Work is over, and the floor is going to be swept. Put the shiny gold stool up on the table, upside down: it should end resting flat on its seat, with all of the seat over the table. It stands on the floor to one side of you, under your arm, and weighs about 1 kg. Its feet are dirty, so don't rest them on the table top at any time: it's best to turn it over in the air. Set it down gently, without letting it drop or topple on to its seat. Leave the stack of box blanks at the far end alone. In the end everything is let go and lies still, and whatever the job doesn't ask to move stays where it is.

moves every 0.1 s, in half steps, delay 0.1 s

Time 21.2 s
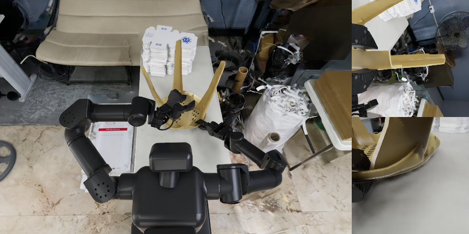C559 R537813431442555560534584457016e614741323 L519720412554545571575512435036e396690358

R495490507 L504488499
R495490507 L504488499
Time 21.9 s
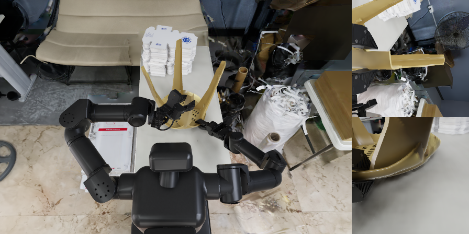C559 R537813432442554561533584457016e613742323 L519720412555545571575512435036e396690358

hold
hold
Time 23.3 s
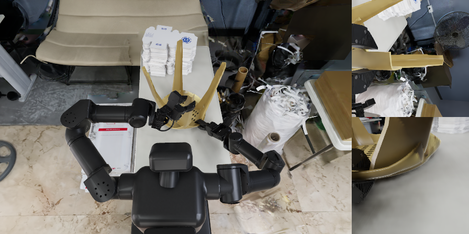C559 R536815433441552562532585458016e612744324 L520722412555543571575512435036e396692359

R500500500500500500490 L500500500500500500490
hold
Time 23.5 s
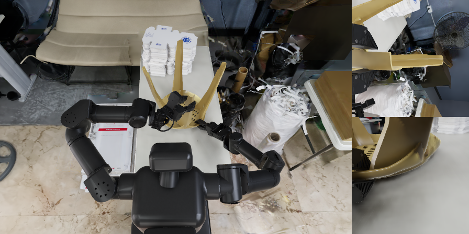C559 R536815433441552562532585458016e612744324 L520722412555543571575512435036e396692359

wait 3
R502504500 L500504500
R500506500 L498506502
R500506500 L496508503
R500508498 L496508503
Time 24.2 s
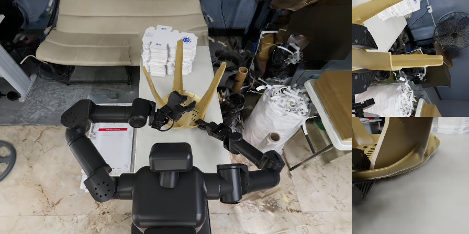C559 R536815433441552562531585458016e612744324 L520722412555543571575512435036e396692359

R500508498 L496508503498500498490
R500510498498500498490 L494510503
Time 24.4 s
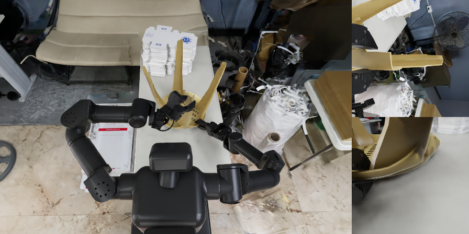C559 R536815433441552562531585458016e612744324 L520722413555543571575512435036e396692359

R500500500500500500490 L500500500500500500490
L500500500
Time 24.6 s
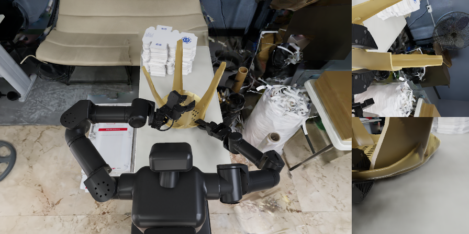C559 R536815433442552562531585458016e612744324 L519722413556543571575511435036e395692359

hold
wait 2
R498492500500500500540 L502504498500500500540
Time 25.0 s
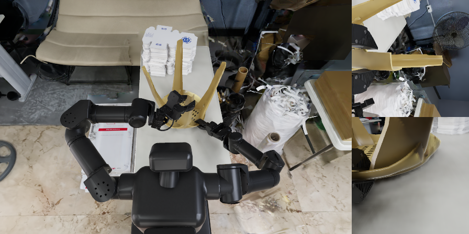C559 R536815433442552562531585458016e612744324 L520721413556543571575511435036e395692359

R498484502500500500540 L502506498500500500540
R498474500500500500540 L503510491500500502540
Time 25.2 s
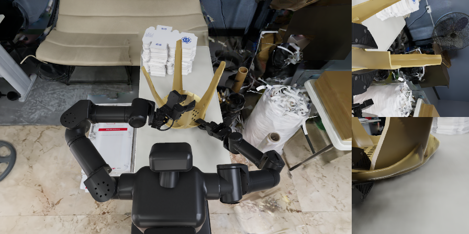C559 R536814434442552563531586458029e612743324 L520720413556542572575511435047e395692359

R501476496498498498522 L502518486499500504529
R510472486498498498509 L496514474499506504515
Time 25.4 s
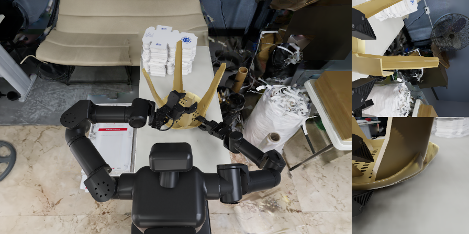C559 R536812434442551563531586459051e613743324 L520720413556541572576511436071e395692359

R515464479 L488508466499510504508
R526458465 L470496456498516502500
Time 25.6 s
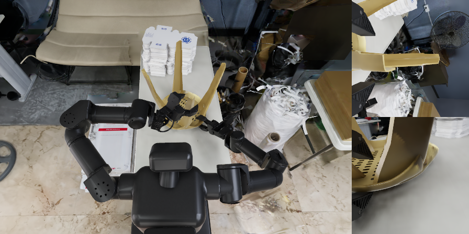C559 R538809433442552562531585458060e615739322 L520720410557541571574512434084e394692358

R535456455 L462488446498524502500
R539454453 L459484448498526502500
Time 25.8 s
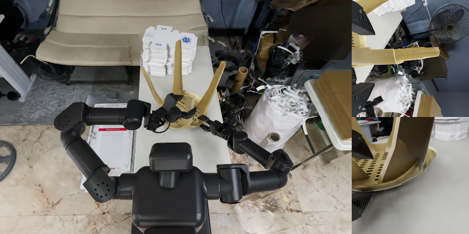C559 R541804429442552563531585458060e618734320 L517718405562541567569512428085e389691354

R538460451 L463486452498528502500
R529476456 L472492466498520502500
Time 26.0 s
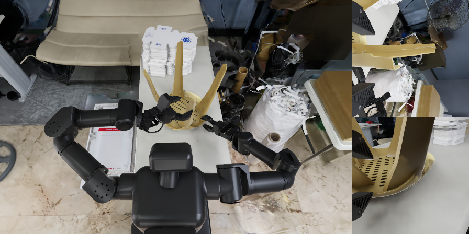C559 R546799426442551563531586459060e622727317 L513715400569541560561512422085e383691348

R523484466 L478498479498512502500
R508496478 L489508486498508502500e488514492
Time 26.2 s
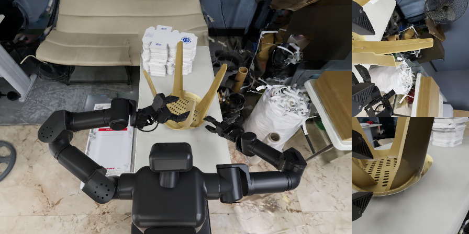C559 R548796423442551563531586459060e624721315 L511713398572541557557513419085e380691345

R500504488 L493512495e496514499
R494506491 L499518496
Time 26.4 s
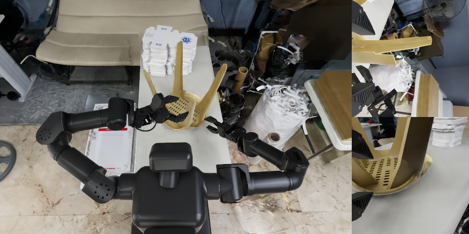C559 R550795421442552563531585459060e625718314 L510712397573540555554514417085e378692344

R497506492 L497516496
R497506492 L497516496
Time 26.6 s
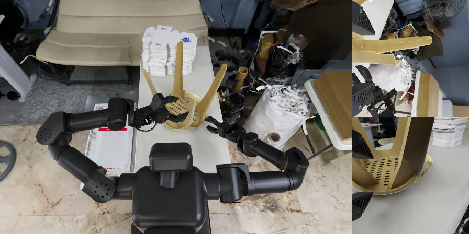C559 R550795421442552563531585459060e625718314 L510712397573541554554513417085e378693344

R497506492 L498514498
R497506494 L500510498
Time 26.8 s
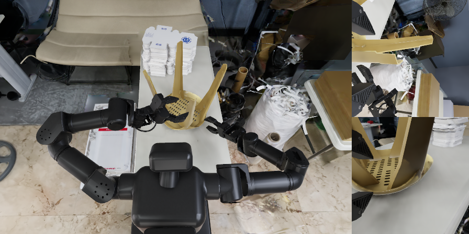C559 R550795421442552563531585459060e625718314 L510713396573541554554513417085e378693344

R497504496 L500506500
R500504498
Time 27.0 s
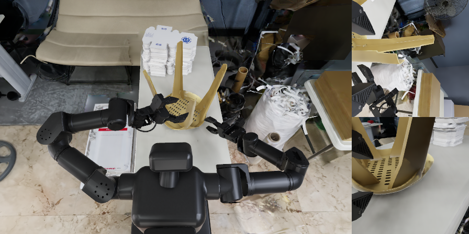C559 R549795420442552562532585458060e625718314 L510714396573542554554513417085e378693344

hold
hold
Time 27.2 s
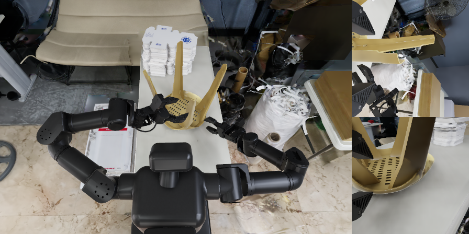C559 R549795420442552562532585458060e625718314 L510714396573542554554513417085e378693344

hold
hold
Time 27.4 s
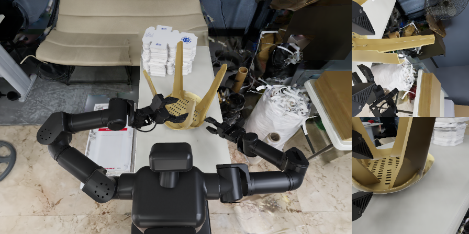C559 R549795420442552562532585458060e625718314 L510714396573542554554513417085e378693344

hold
hold
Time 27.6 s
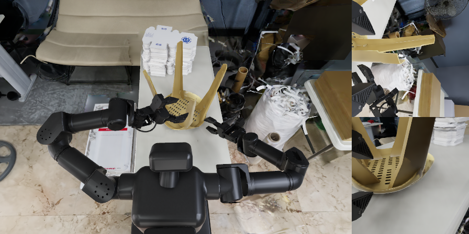C559 R549795420442552562532585458060e625718314 L510714396573542554554513417085e378693344

hold
hold
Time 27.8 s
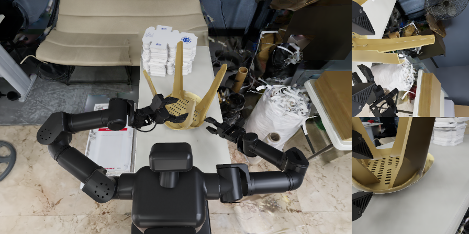C559 R549795420442552562532585458060e625718314 L510714396573542554554513417085e378693344

hold
hold
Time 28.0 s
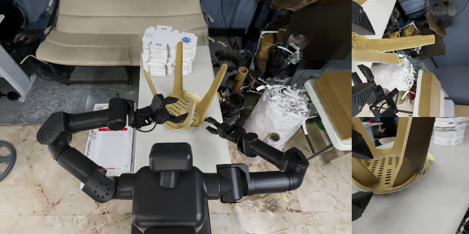C559 R549795420442552562532585458060e625718314 L510714396573542554554513417085e378693344

hold
hold
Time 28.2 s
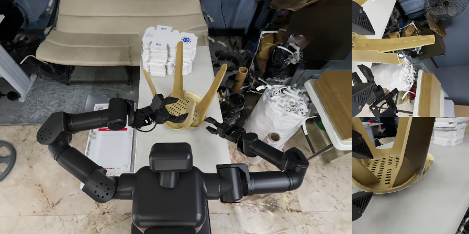C559 R549795420442552562532585458060e625718314 L510714396573542554554513417085e378693344

done
